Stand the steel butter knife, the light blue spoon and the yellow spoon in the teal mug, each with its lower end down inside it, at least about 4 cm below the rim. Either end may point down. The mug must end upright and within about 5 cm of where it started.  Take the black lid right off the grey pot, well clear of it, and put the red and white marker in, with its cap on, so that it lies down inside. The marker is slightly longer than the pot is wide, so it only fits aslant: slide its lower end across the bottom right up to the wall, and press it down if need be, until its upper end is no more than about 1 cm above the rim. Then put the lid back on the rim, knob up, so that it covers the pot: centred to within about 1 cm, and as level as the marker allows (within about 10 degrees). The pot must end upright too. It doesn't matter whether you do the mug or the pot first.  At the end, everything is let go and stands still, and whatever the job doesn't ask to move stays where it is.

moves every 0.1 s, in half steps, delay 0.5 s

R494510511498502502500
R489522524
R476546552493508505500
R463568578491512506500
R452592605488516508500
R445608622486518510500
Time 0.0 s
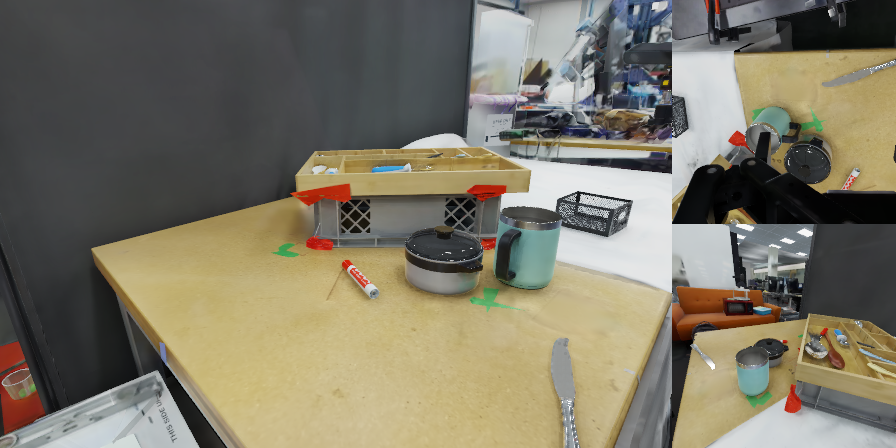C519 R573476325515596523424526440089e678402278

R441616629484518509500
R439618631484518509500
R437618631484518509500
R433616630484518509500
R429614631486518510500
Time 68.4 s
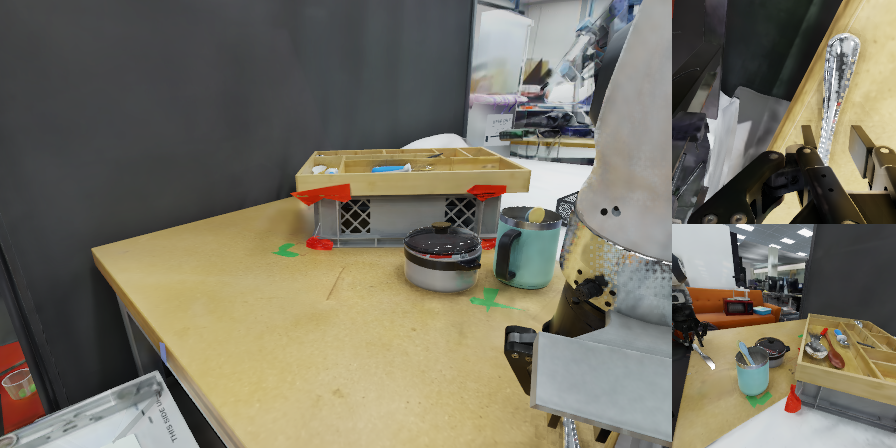C519 R550570314510596525409498542032e602410324

hold
hold
hold
hold
hold
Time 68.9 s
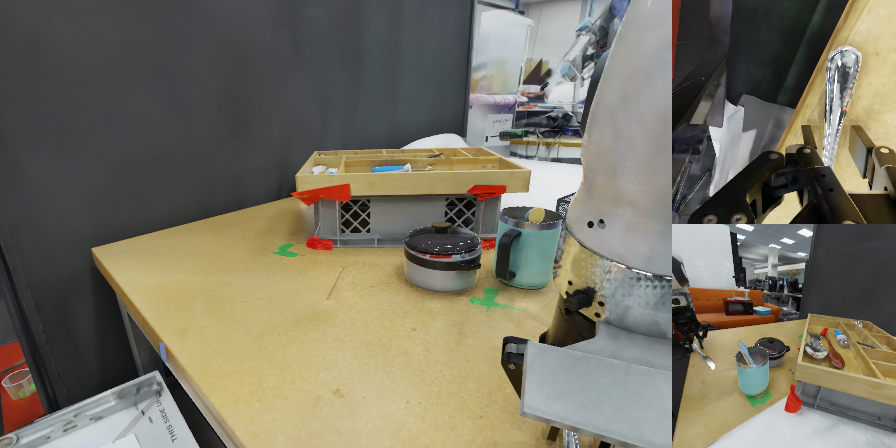C519 R550572313510597522410499544032e601411324

hold
hold
hold
hold
hold
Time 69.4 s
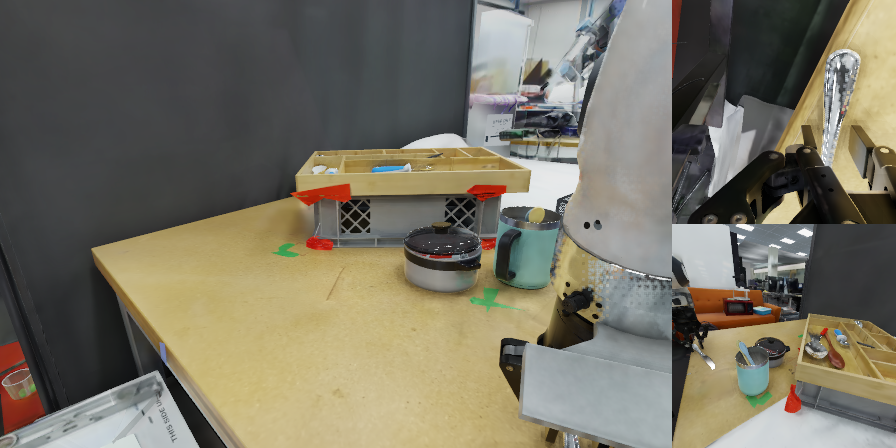C519 R550572313510597522410500544032e600411324

hold
hold
hold
hold
R504500501
R504500501
R504500501
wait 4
R500500500500500500469
R500500500500500500469
R500500500500500500473
R500500500500500500482e500496480
R500500500500500500487e499496475
R500500500500500500487
R500476498500500500487
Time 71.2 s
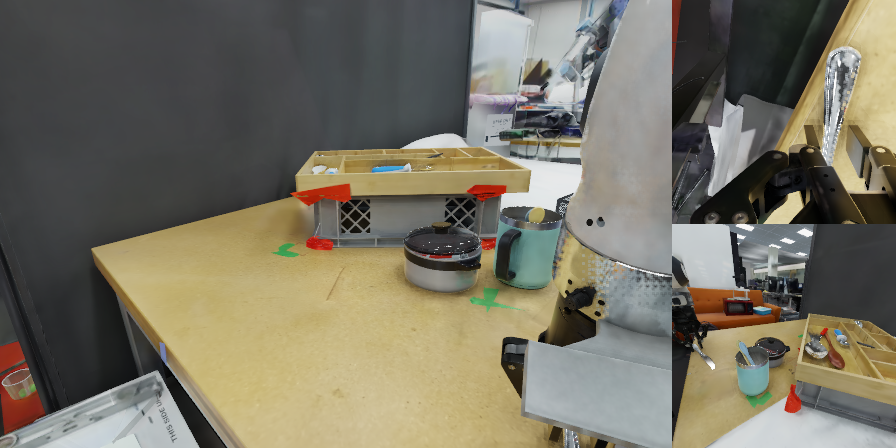C519 R550572313510597522410500543023e601411324

R500454498
R500408502
R502370502e612424454
R508336510502498500490e648412438
R515316517502498500490
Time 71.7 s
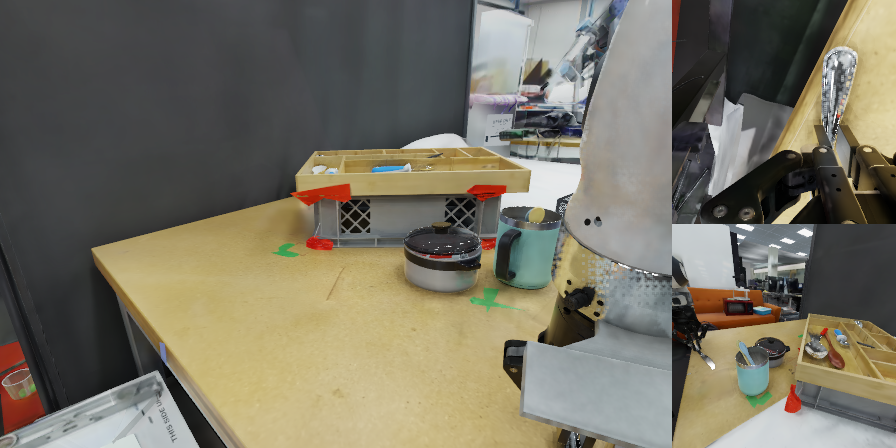C519 R550572313511597522410500544013e602410321

R527314542495498503490
R536320566489498506490
R549346605479498512490
R557370629473498515490
R564394646466498518490
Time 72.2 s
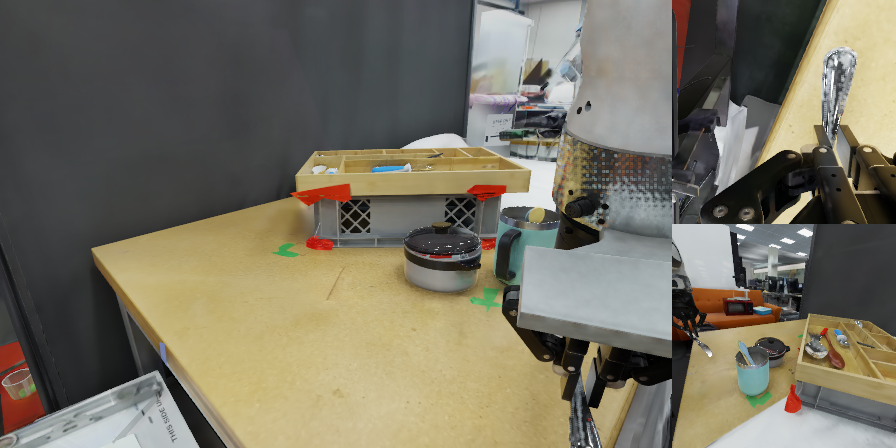C519 R548555312510598519411500545013e614402316

R564408648460498517490
R561414644458498519490
R555416639456496518490
R548416635454496518490
R542412636454496518490
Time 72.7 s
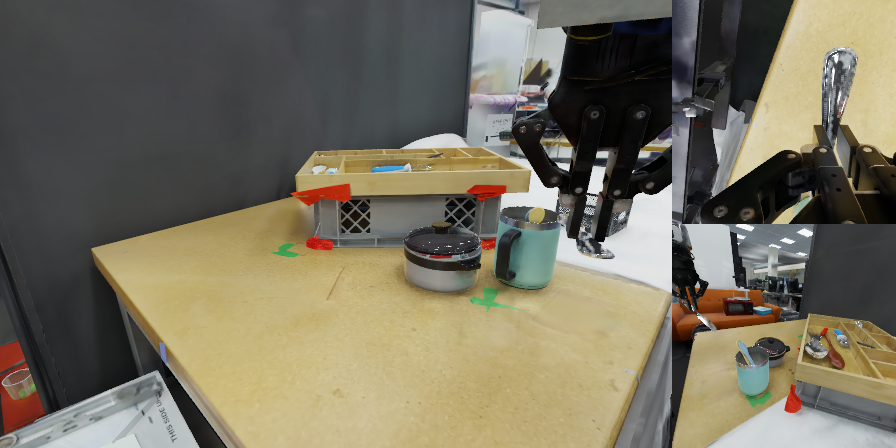C519 R551525327502600506410499544013e645392306

R535414639448496519490
R532420642443494520490
R520448620439490521490
R508478597435484520490
R496510562440482515490
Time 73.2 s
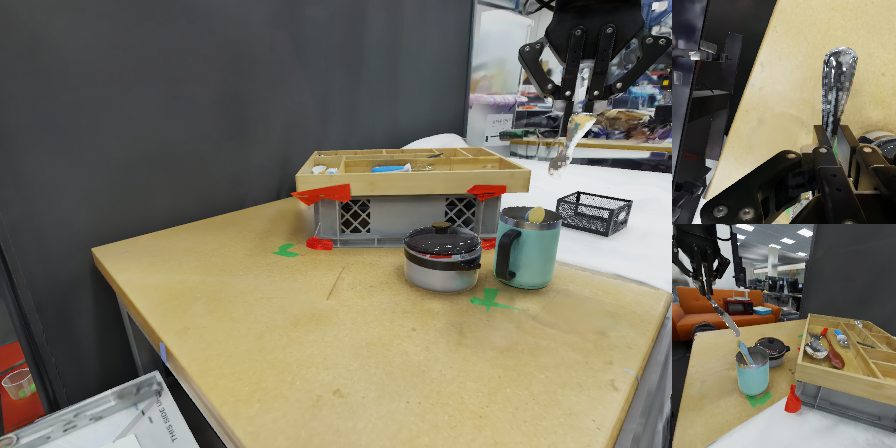C519 R563509355487597479410497544013e659392308

R489530539445480510490
R486538522457480504490
R487532514465484500490
R491522515478488496490
R497508516487494495490
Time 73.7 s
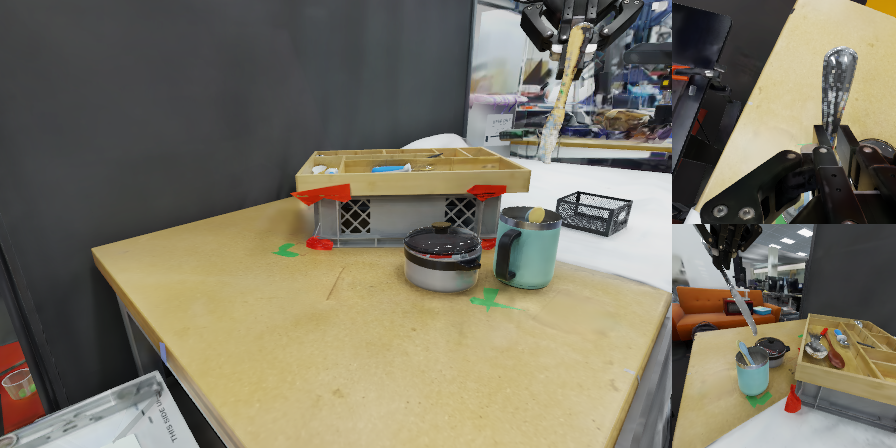C519 R571494374470579446409494542013e653392318

R501500514491496494490
R504496511493498495490
R506496511493498495490
R504502509493500495490
R503506507495500493490
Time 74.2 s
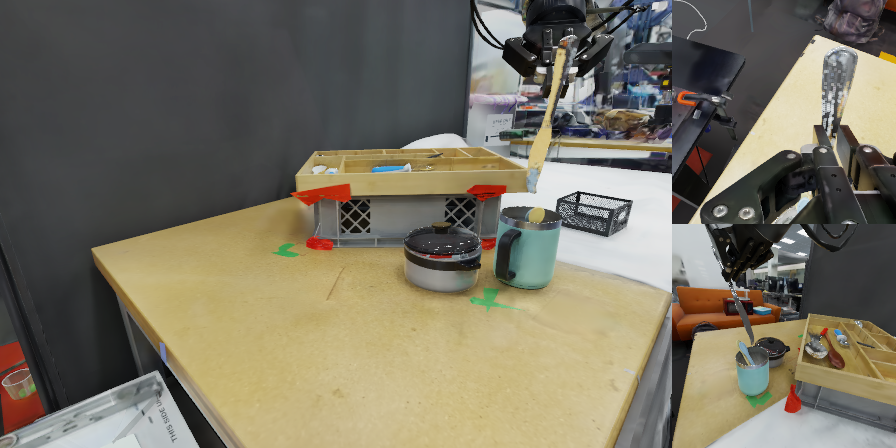C519 R568500375471564428406496534013e636396332

R502508502
R498506500
hold
R499496496
R501496496
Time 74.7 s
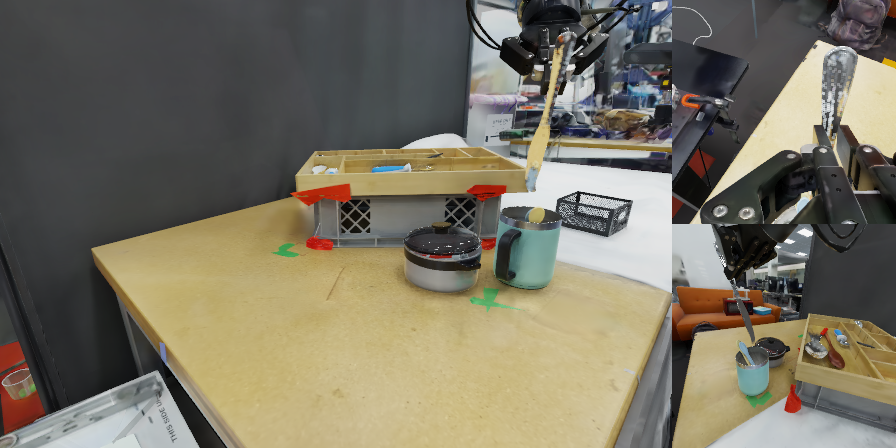C519 R569499377472562426406498533013e634397334

R503496496
R503496496
R505496497
R505496497
R505496497
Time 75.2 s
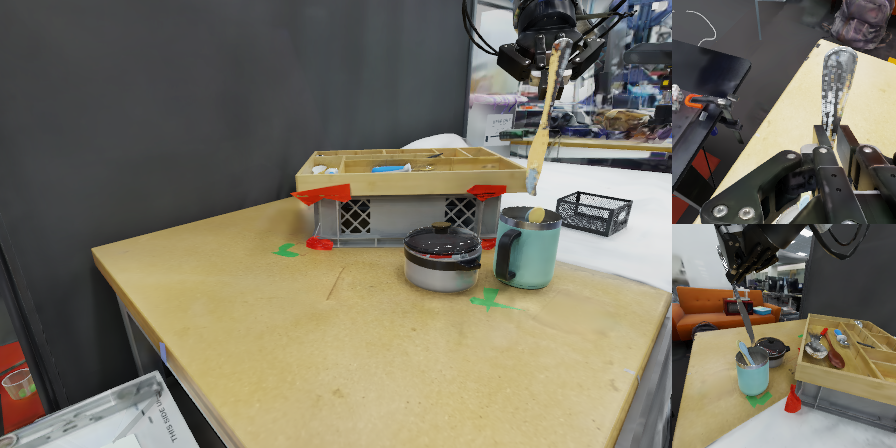C519 R569500377474561425406500533013e632398335

R505498497
R505500497
R505502497
R503504496
R503504496
hold
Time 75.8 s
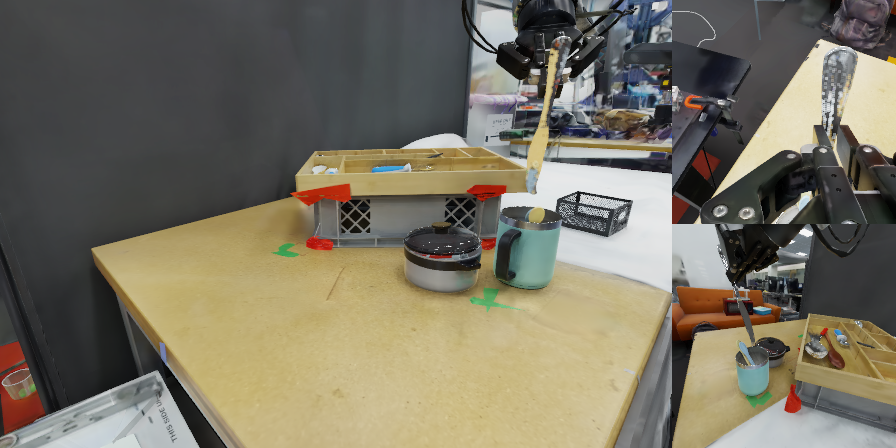C519 R568499377474561426406500534013e632398335

hold
hold
hold
hold
R497524504
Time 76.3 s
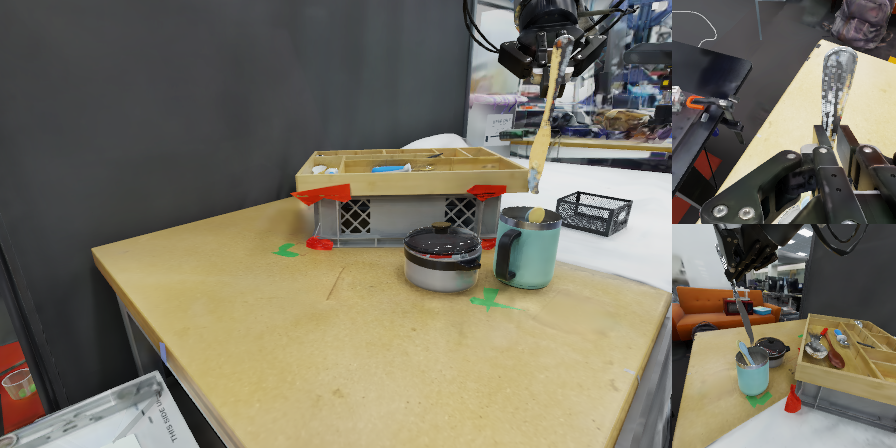C519 R569499377474561425406501533013e632398335

R497548504
R499580508
R498606512
R497618518
R494620521
R490604522501500506490
R487588524500500508490
R487568524500502508490
